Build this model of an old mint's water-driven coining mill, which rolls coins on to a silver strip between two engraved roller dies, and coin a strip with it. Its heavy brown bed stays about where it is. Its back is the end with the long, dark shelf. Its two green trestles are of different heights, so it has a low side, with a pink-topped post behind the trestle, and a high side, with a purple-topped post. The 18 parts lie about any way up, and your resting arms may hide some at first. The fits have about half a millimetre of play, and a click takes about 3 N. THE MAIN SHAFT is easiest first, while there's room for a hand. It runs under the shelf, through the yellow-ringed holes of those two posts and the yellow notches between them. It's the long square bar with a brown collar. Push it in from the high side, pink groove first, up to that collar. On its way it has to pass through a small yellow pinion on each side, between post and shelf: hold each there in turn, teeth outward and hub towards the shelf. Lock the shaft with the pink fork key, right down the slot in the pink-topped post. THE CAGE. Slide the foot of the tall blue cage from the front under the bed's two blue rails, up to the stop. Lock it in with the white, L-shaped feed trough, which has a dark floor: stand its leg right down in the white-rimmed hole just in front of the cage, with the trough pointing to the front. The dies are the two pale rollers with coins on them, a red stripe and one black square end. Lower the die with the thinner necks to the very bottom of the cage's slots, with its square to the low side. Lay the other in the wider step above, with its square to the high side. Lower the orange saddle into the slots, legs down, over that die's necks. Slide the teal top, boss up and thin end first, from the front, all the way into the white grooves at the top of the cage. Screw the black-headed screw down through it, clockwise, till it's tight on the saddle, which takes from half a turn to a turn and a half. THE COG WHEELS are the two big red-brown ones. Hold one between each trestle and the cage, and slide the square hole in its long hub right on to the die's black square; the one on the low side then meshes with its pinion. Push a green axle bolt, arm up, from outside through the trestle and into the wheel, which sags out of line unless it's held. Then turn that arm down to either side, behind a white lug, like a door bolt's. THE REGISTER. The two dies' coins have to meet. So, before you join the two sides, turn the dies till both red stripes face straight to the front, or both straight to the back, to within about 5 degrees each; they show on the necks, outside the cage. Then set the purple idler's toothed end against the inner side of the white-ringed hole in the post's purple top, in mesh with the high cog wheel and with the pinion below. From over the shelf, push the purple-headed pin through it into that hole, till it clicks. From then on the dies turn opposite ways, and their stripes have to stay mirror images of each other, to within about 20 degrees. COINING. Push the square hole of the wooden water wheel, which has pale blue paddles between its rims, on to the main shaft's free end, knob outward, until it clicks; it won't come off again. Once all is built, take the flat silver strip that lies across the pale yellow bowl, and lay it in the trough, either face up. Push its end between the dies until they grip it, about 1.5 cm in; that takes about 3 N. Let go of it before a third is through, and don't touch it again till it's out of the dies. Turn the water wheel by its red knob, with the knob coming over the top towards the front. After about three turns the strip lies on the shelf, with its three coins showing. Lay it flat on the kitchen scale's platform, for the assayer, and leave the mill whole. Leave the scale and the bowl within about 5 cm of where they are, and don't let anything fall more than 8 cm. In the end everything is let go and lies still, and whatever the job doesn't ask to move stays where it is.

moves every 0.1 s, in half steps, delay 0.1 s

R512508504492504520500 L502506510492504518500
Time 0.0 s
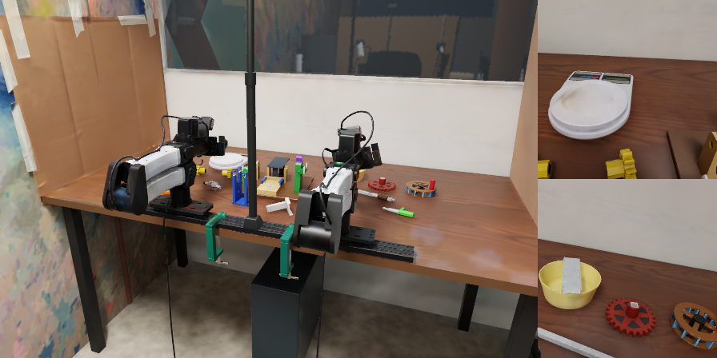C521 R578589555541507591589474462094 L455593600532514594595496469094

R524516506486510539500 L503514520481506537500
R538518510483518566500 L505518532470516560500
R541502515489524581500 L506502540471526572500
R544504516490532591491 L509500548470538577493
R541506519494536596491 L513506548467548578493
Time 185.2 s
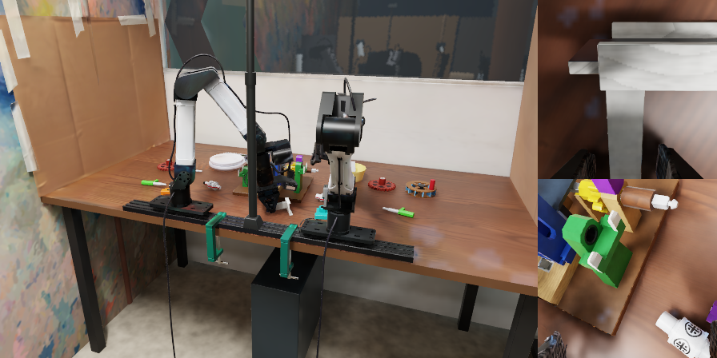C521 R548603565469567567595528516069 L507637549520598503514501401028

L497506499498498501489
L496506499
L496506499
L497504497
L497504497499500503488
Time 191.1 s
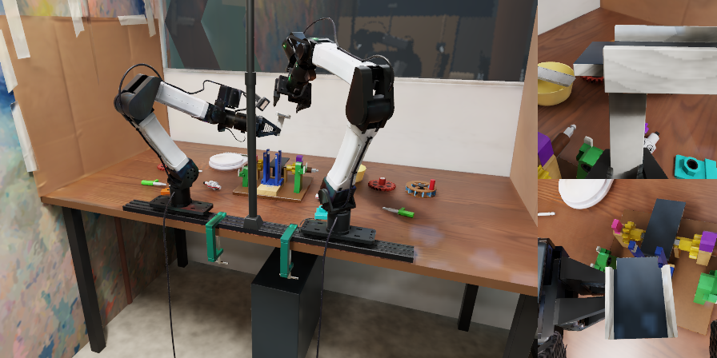C521 R517556568475573563596527507069 L514577577596526508511490401012

R500498506498498518500
R498494501498496513500
R499494496499496509500
R500494494500498506500
R501494496
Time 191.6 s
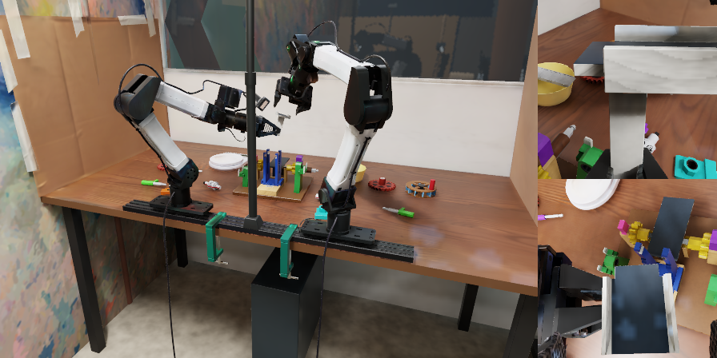C521 R517557570471572562594532507069 L514577576596526508511490401012

R501504502
R499510509499500503500
R502512506
R499512509
R496516512
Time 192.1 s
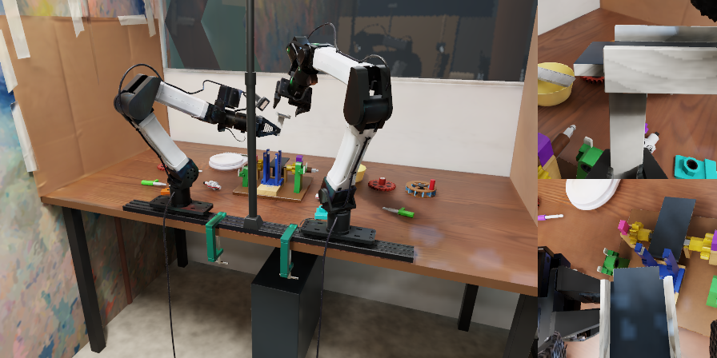C521 R517558571470572563594533507069 L514577576596526508511490401012

R495518515
R497516510
R495514510
R493512511
R492514513501498502500
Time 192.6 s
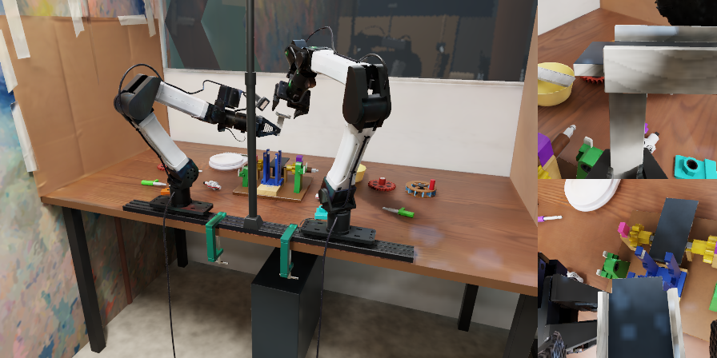C521 R516561573470572563594533507069 L514577576596526508511490401012

R495514510
R498510505
R499504503
hold
hold
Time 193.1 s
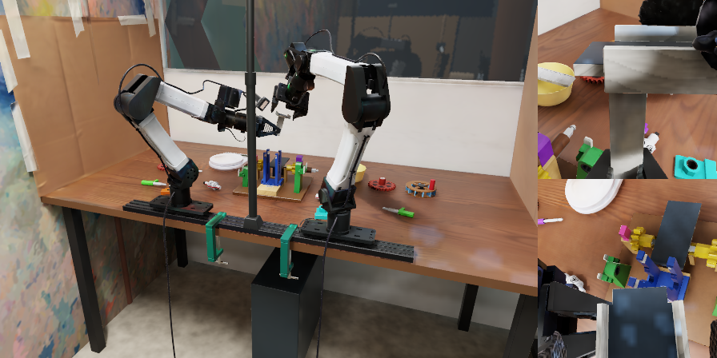C521 R515562574470571563594533507069 L514577576596526508511490401012

R499504498499500498500
R499504496502500495500
R501504497502500493500
R504504501504502492500
R504500501504500492500
R504500499504500494500
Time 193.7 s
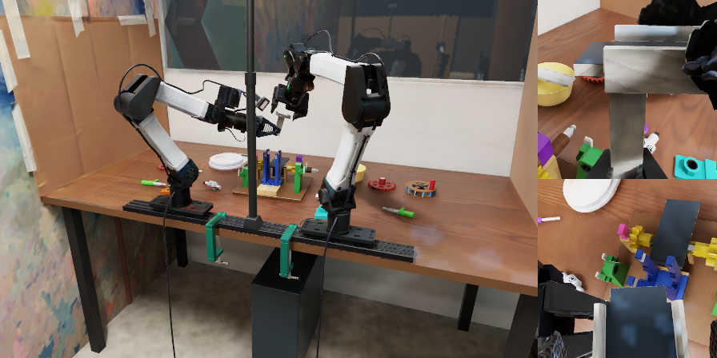C521 R515563575471572563594533507069 L514577576596526508511490401012

R504500499504500494500
R503500497502500495500
R501496497502500495500
R501496497
R502496499
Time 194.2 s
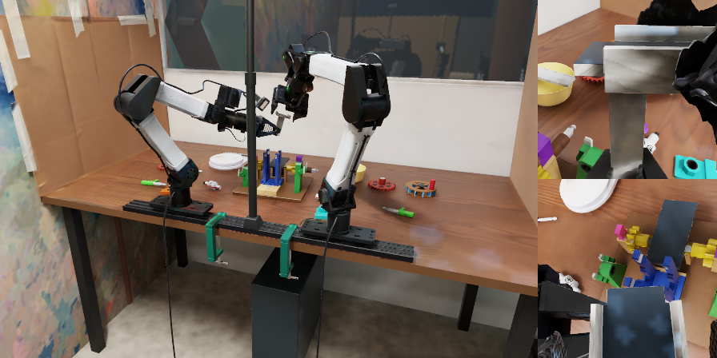C521 R515564575472572563595531507069 L514577576596526508511490401012

R504496499
R501496497
R501496497
R499496498
R499494498
R499494498
R500494500
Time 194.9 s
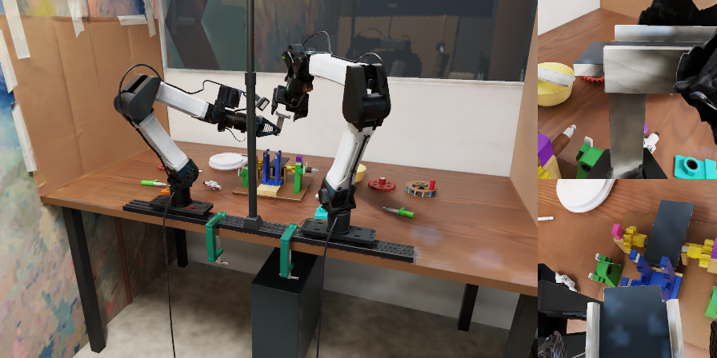C521 R516564574473572564595530507069 L514577576596526508511490401012

R498494501503500501472
R498496501503500501472
R498496501503500501486
hold
hold
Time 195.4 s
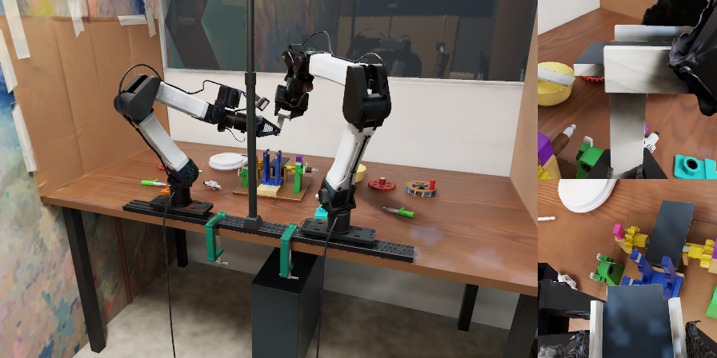C521 R515563574473572564595530507045 L514577576596526508511490401012

hold
R501498502500500500460
hold
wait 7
L500500500500500500515
L500500500500500500515
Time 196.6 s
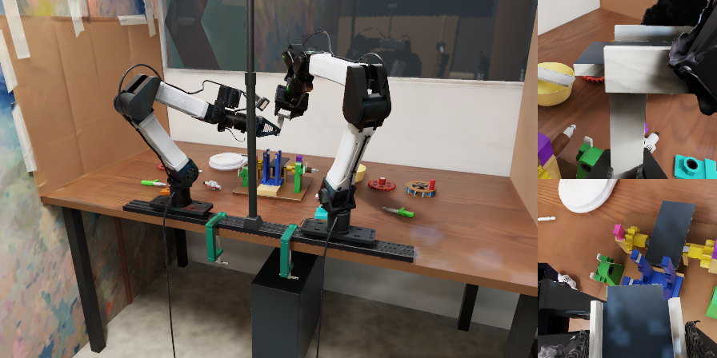C521 R515563574473572564595530507044 L513577576596526508511490401013

L500500500500500500512
hold
hold
hold
L489496500
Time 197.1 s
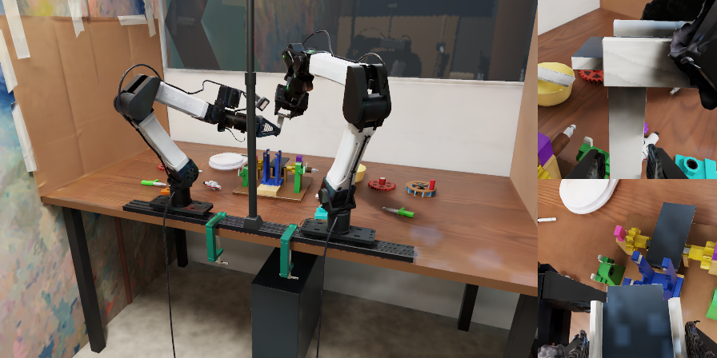C521 R515563574473572564595530508044 L513577576596526508511490401025

L477494500
L465484498503498497500
L466478493505500496500
L469478492505504496500
L483486493504504499500
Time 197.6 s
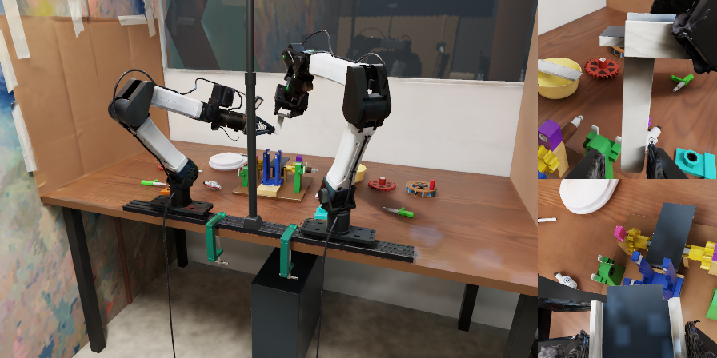C521 R515563574472572564595530508044 L508576577596526510514489402025

L487488492504504499500
L487488492504504499500
L483486495506504498500
L485488495504504499500
L485488495504504499500
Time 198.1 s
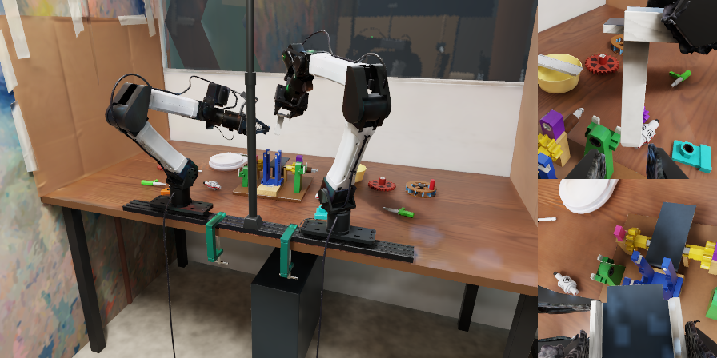C521 R515563574473572564595530508044 L504576576596527510513488402025

L485486493503504497500
L490484495505504496500
L496486495505504496500
L501490496
L501492497
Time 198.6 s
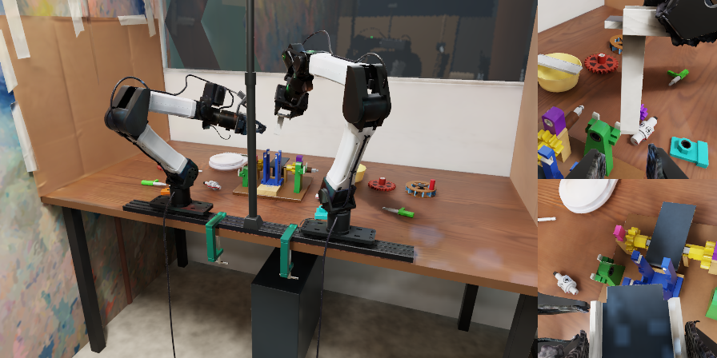C521 R515563574473572564595530508044 L501575576596526509512489401025

L501492497
L501492497
L501492497
L502494499
L502494499
L502496499
L502496499
L502496499
L500496500
L500496500
L500496500
L500496500
L500496500
hold
R484526497490508491490 L476504509493484511500
R466550493481516482490 L451512518485468523500
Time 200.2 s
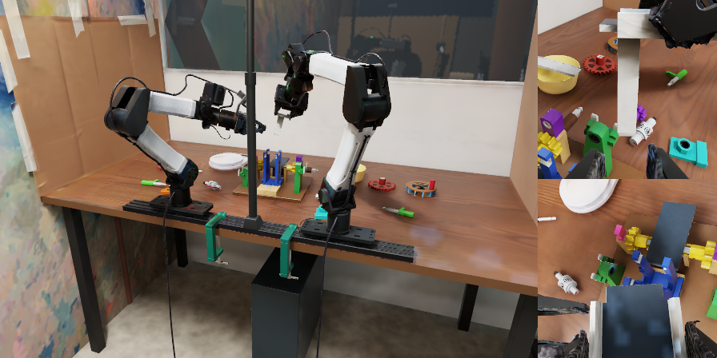C521 R515563574473573563595529507044 L501575575596527508512488401025

R447576496483524476490 L417514536479446537500
R443586501492534473490 L398514554479432548500
R452594502508540474490 L383518564479426559500
R460602502518544474490 L375526566477426566500
R494616500524548472490 L368532569475430571500
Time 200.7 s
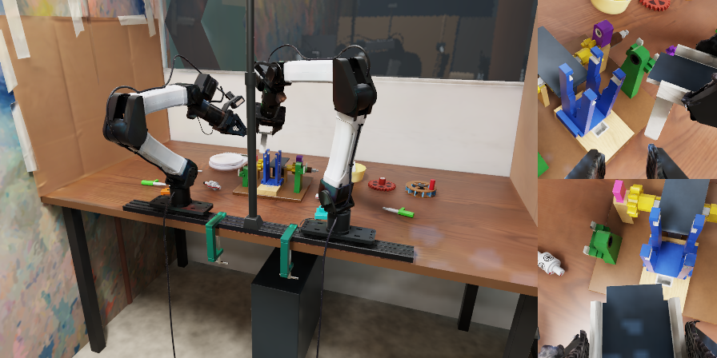C521 R499579572488581557599516498044 L483579577576558528549476416025

R522622501530550470490 L361540567470432577500
R545612520527548475490 L361540563471440579500
R555598533523544481490 L363536556470448577500
R550576539516532486490 L383528547475460566500
R545564535509520488490 L401520538482470555500
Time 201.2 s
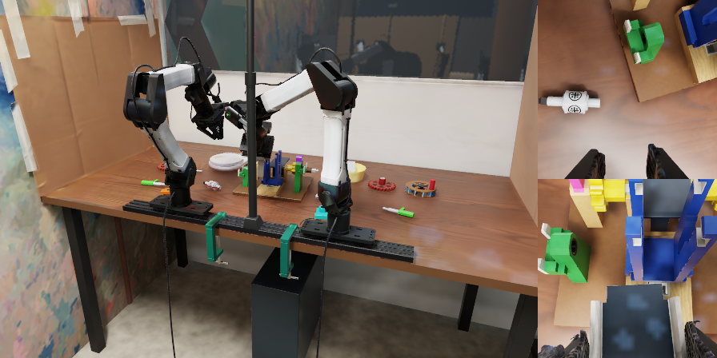C521 R498602575511574566597506477044 L459587587528592527584490447025

R542540521505512490490 L434512524490482538500
R534526507502508489490 L458502513498490524500
R527516499502504489490 L475498507501494515500
R525514497502504489490 L481500505502496510500
R525516497502504489490 L484502504501496508500
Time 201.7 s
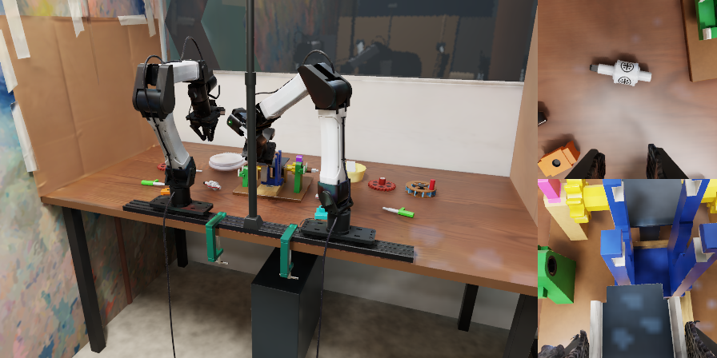C521 R500606579515573567596507472044 L451589590510597523589501455025

R525516497502504489490 L486502503498496507500
R521512499503502490490 L488502502499496504500
R515508499502502493490 L492500501
R509502501
hold
